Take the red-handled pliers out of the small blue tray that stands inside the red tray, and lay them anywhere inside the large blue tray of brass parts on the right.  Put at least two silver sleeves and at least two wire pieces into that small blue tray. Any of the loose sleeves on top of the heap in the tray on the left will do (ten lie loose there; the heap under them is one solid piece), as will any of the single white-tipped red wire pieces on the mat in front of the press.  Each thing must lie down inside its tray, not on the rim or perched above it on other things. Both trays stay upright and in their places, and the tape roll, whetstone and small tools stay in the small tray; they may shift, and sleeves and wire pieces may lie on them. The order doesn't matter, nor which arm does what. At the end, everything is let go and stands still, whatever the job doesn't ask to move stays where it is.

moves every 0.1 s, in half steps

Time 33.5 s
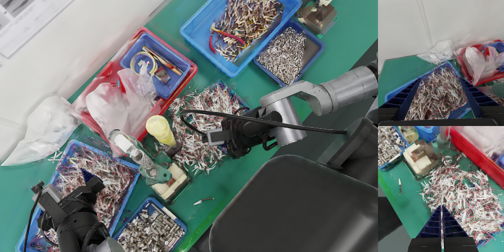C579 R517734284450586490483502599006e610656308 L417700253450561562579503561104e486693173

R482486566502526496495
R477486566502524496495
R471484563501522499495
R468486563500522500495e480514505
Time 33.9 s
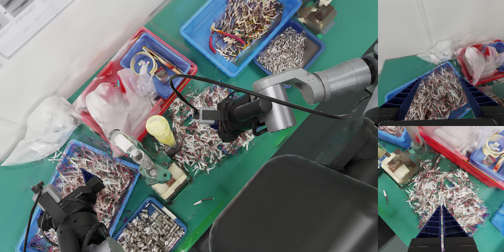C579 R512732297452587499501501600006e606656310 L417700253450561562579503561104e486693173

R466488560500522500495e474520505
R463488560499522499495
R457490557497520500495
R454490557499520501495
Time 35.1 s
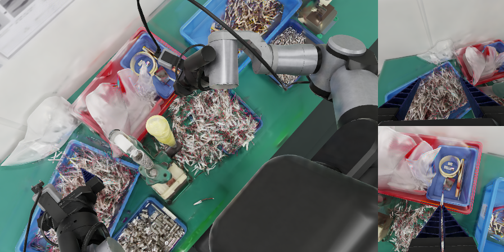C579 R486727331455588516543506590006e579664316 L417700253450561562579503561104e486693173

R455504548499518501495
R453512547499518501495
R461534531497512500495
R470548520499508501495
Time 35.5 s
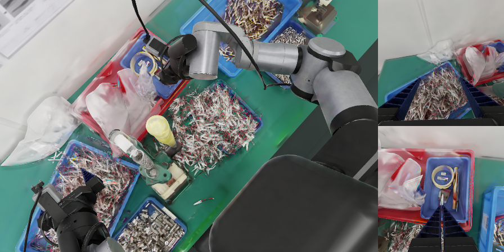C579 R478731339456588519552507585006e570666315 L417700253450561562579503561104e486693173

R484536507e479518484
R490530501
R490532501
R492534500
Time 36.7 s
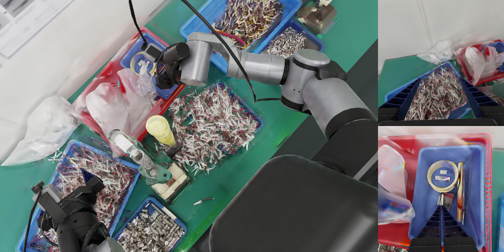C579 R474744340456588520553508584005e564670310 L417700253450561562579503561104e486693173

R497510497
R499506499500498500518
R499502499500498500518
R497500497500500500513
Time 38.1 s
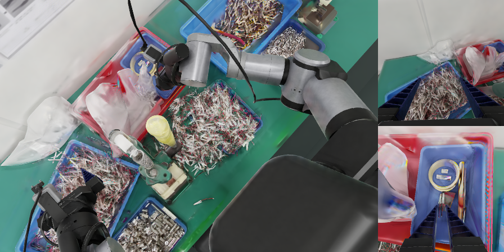C579 R475742339457588520553507585022e565670311 L417700253450561562579503561104e486693173

R535434503493506496500
R554428505489512491500
R555440498495504491500
R550462478496492493500
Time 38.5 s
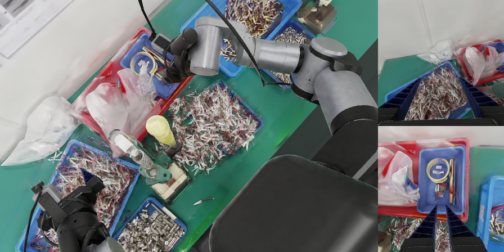C579 R485730338463591516556509582022e572665315 L417700253450561562579503561104e486693173

R551482463497482494500
R549488459500474494500
R547496451502470496500
R545500449501470499500
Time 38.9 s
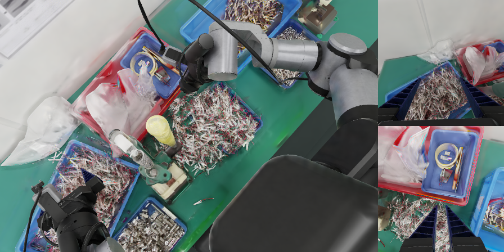C579 R495728328464593509540507592022e581662316 L417700253450561562579503561104e486693173

R543504446501468499500
R541502448503468500500
R541504445501468501500
R543504443501466501500
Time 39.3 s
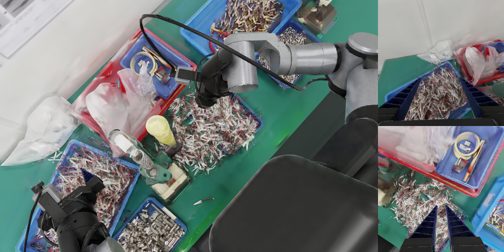C579 R504729317462593501516505598022e591660315 L417700253450561562579503561104e486693173

R543504443501466501500
R543504443501468501500e546492484
R540506443503468503500e544492483
R539504445504468504500
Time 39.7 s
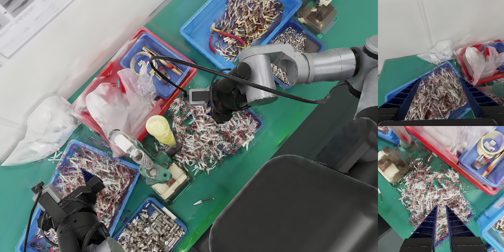C579 R512730305461592494492503600022e600658313 L417700253450561562579503561104e486693173

R534504440501468504500
R530506436498470504500
R526506434500472506500
R522508433498472507500
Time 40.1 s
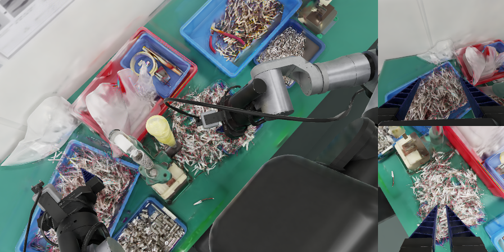C579 R518731292460590485470502595022e606656310 L417700253450561562579503561104e486693173

R514508430496474507500
R511508432497476506500
R502508429497478508500
R498508428494480508500
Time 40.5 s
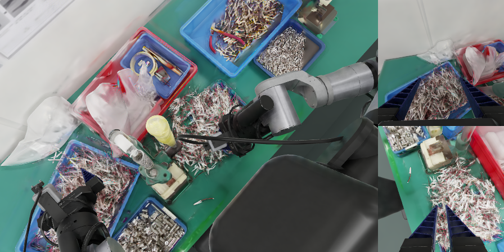C579 R519732278458588476454502589022e608658308 L417700253450561562579503561104e486693173

R495510428494480508500
R491510432494482508500
R489508430494484508500
R488508432494484508500
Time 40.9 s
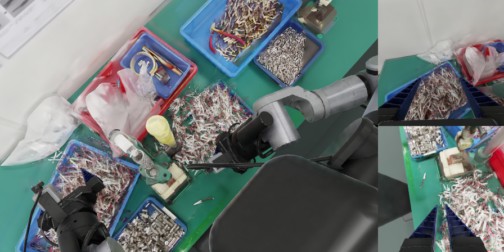C579 R517734264457584468442502582022e607664304 L417700253450561562579503561104e486693173

R484508430496486507500
R479510434496488507500
R475510436497488506500
R471512442498490504500
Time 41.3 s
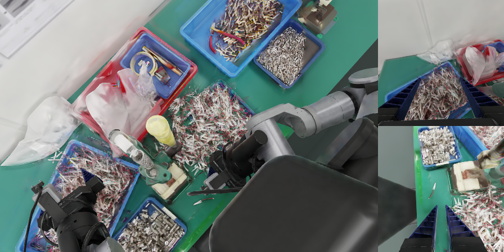C579 R512736251456581462435501576022e602672298 L417700253450561562579503561104e486693173

R464510444497494503500
R459512448e457550458
R452510455501502499500e449550455
R449510460
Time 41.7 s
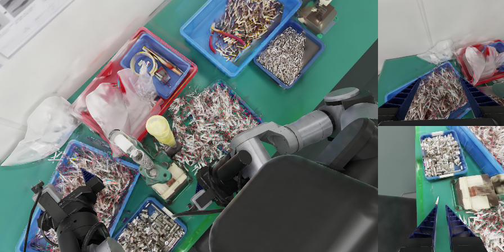C579 R503738240456581462435500576022e592683290 L417700253450561562579503561104e486693173

R443508466503508497500
R443510468504512496500
R440508468502514496500
R441508473502518496500
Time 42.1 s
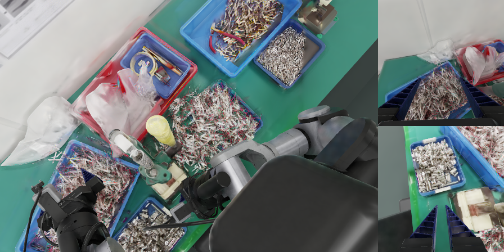C579 R490739234454583468443500582022e578689281 L417700253450561562579503561104e486693173

R441508475503524494500
R447508476502524496500
R467504485501514499500
R475506491500512497500e465498497
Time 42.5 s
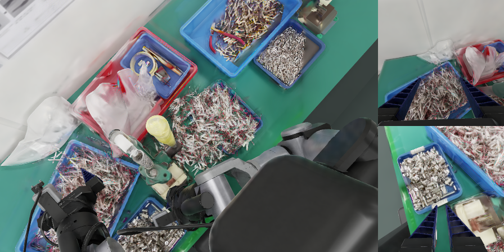C579 R480740230452584475456501590022e569692272 L417700253450561562579503561104e486693173

R471504492500516497500e460498502
R471502492503512500500
R479504492501510499500
R485504495501508499500
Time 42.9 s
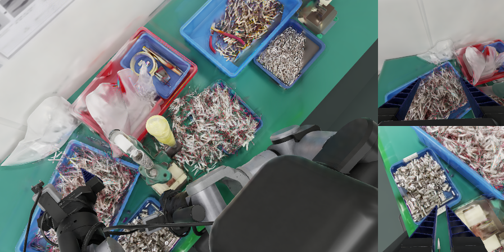C579 R475741228450585481464500593022e563692270 L417700253450561562579503561104e486693173

R486502497501508499500e474494516
R489504497500508500500e471492525
R489504500503504500500
R489504500501506499500
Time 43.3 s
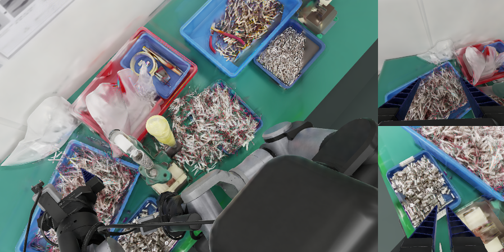C579 R472741227450585484469500595022e558691272 L417700253450561562579503561104e486693173

R487500498500506500500
R492502500e480492519
Re484492524
R500502503
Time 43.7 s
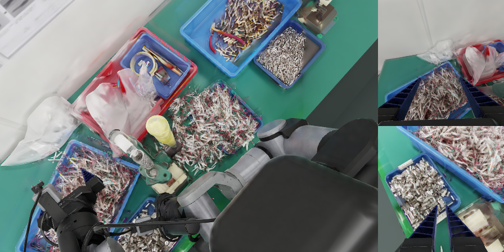C579 R471741227449585485471500596022e555690273 L417700253450561562579503561104e486693173

hold
hold
hold
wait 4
R496514501
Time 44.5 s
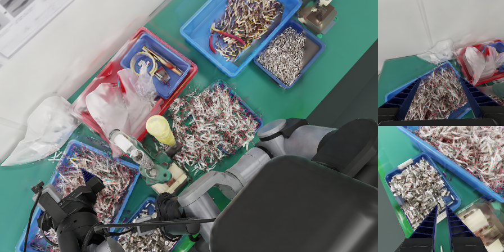C579 R471741227449585485471500596022e555690274 L417700253450561562579503561104e486693173

R493528501
R497532503
R499528501e489492521
R500520500e485490525
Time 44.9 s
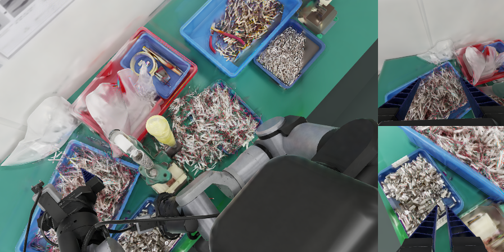C579 R470747227449585484472500596022e555689275 L417700253450561562579503561104e486693173

R500512503
R500506500500498500478
R500504500500498500478
R500502500500498500491
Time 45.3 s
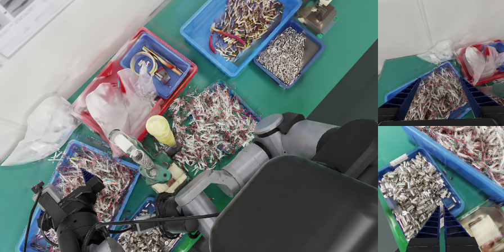C579 R470748227449585484470500596009e554689277 L417700253450561562579503561104e486693173

R501502501500500500492
R501502501500500500492
R504488502
R506474503
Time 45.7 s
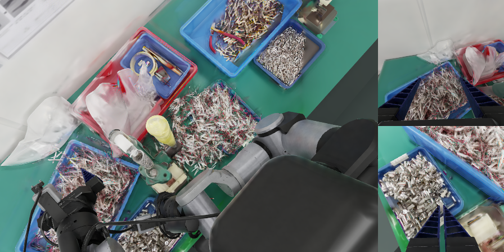C579 R470746228449585484470500595009e554688277 L417700253450561562579503561104e486693173

R504466502e484490518
R504466502e481488523
R501480501
R501492499
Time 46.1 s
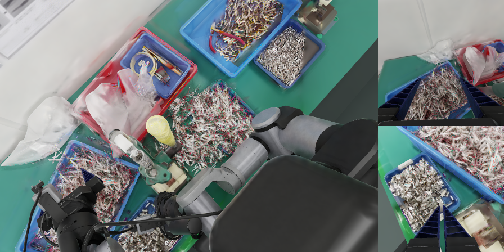C579 R471741228449585484470500595009e552687280 L417700253450561562579503561104e486693173

R503500500
hold
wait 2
R517500503500492500492
R531498507500482500492
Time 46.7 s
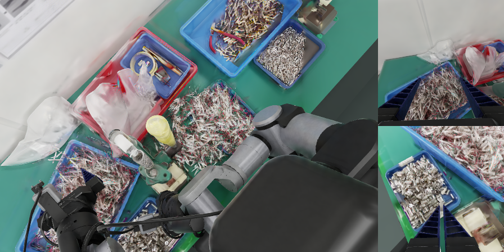C579 R473741228450585482466500594009e554686283 L417700253450561562579503561104e486693173

R548496513500474500492
R559494516499470501492
R564494519498470504492
R563492520497472506492
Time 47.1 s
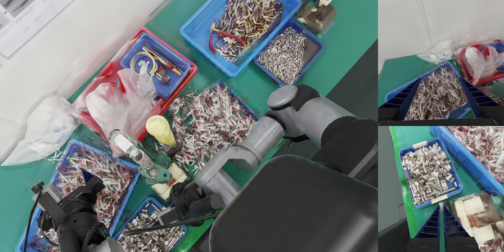C579 R486741232454584471447500585009e563682295 L417700253450561562579503561104e486693173

R563492520496478504492
R561490525497482506492
R561490525496484504492
R561490527496486504492
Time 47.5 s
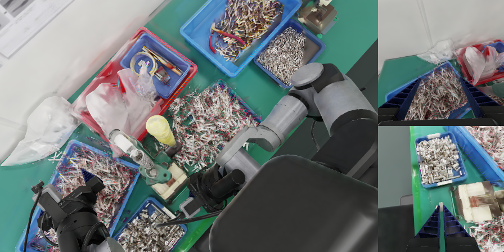C579 R499739238456582463436500577009e576675306 L417700253450561562579503561104e486693173

R557490534497492503492
R557490537499496501492
R548488543
R542488548499502499492
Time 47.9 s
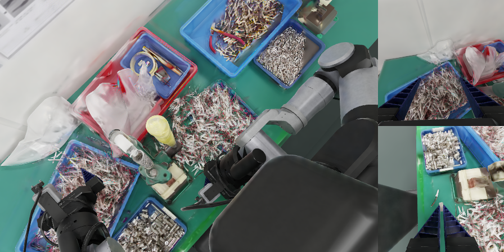C579 R510737247456581461434501576009e588664313 L417700253450561562579503561104e486693173

R534488556500508497492
R529488560502510496492
R522488562503510494492
R518488566503512494492
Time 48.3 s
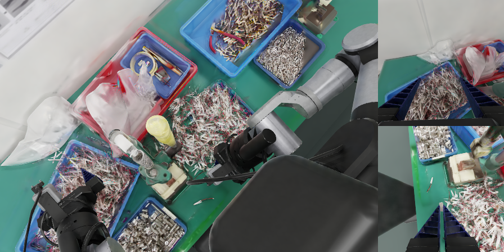C579 R517735260457584465440503580009e595653318 L417700253450561562579503561104e486693173

R511486567506516495492
R509488568507516493492e520464506
R508488567504516493492
R506490571504518493492
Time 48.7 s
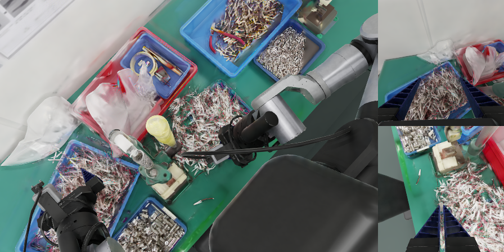C579 R519733274459587473451503587009e599645320 L417700253450561562579503561104e486693173

R502490572506520495492
R496488572506522495492
R491488569504522493492
R486490573506524495492
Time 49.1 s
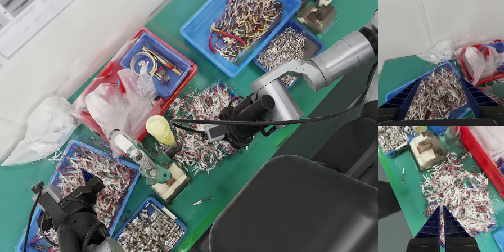C579 R519731288460590483466502594009e600639321 L417700253450561562579503561104e486693173

R479492572504526496492
R477492569502528496492
R467490567503530497492
R464492564503530497492
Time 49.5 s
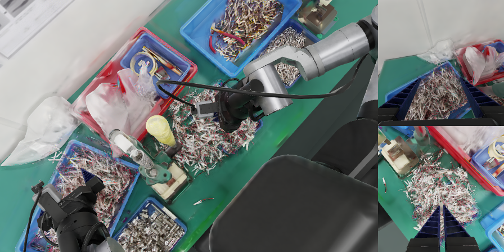C579 R514730302460592493487502599009e597638323 L417700253450561562579503561104e486693173

R459492558500530500492
R456492558500532500492e477528502
R452492556500532503492e475532499
R450492555500532503492
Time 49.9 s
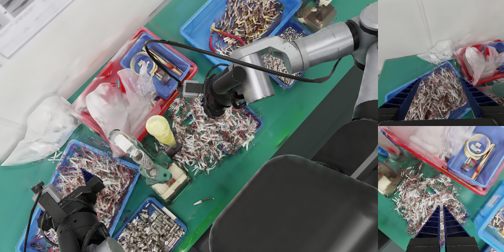C579 R505729313460592502510502599009e592643323 L417700253450561562579503561104e486693173

R454494557500532503492
R452492556498532504492
R454494557498532504492
R450492555500532506492
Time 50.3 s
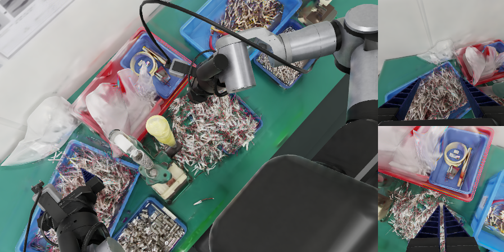C579 R496728325459591511534504594009e585647323 L417700253450561562579503561104e486693173

R453494555500532506492
R453494555500532506492
R453502555500532506492
R450508552498530507492
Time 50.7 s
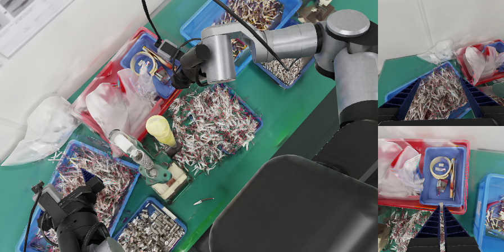C579 R487728336459589520555506584009e577652323 L417700253450561562579503561104e486693173

R459530538500522506492
R464544526501514504492e465540481
R481534509499506501492e479530484
R489530505
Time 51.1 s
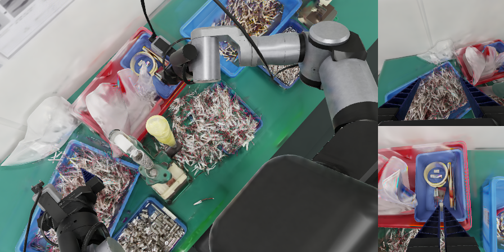C579 R481735341459588524562507578009e570658320 L417700253450561562579503561104e486693173

R489532502
R492536497
R493528498
R494518500
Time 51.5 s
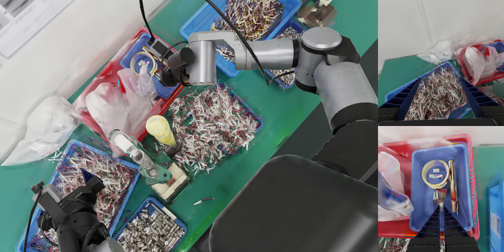C579 R479740341459588524562507578009e568660318 L417700253450561562579503561104e486693173

R496514498
R497514500
R497514500
R497514500
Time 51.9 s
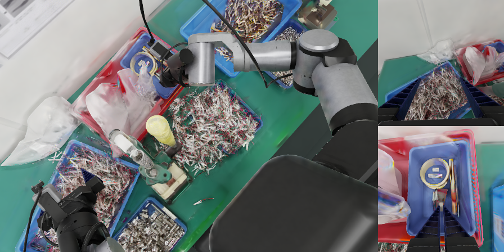C579 R479743341459588524562507578009e567661318 L417700253450561562579503561104e486693173

R496514498
R497514497
R499512499
R499506499500500500523
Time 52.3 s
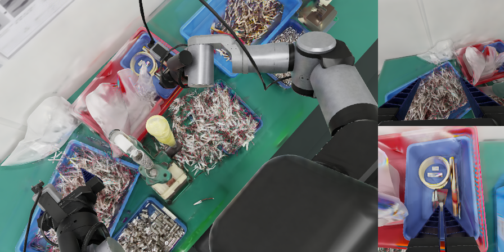C579 R479745341459588524562507578012e567662317 L417700253450561562579503561104e486693173

R499502499500500500523
R499500499500500500517
hold
hold
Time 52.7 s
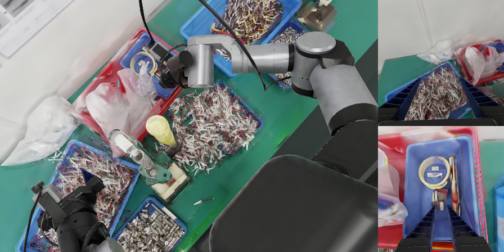C579 R478745341459588524562507578031e567662317 L417700253450561562579503561104e486693173

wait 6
R506476497
R511452495
R526430495493498496500
R541420491488494490500
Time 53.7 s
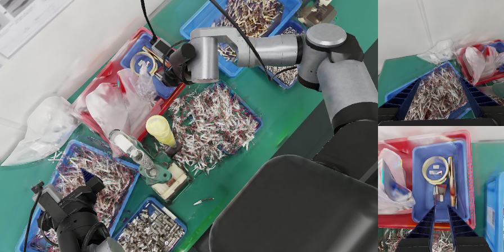C579 R483735339462591520562508578031e571658320 L417700253450561562579503561104e486693173

R543438484493484493500
R542466466497476494500
R548488449497470494500
R544492448500468497500
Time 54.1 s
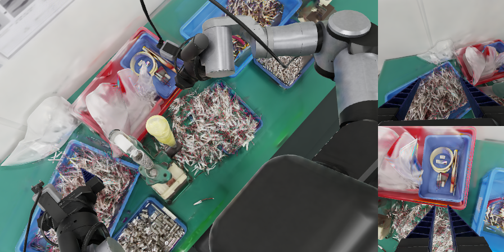C579 R493728332464593511547508588031e579651323 L417700253450561562579503561104e486693173

R543498446501468499500
R543502443501466499500
R544504442501466499500e544496491
R544504442503466500500e544496491
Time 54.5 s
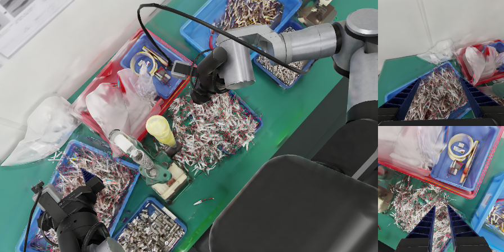C579 R501729320463593503523506597031e588648322 L417700253450561562579503561104e486693173

R543504443501466501500
R543504443501466501500
R544504442501466501500
R543504441503466503500
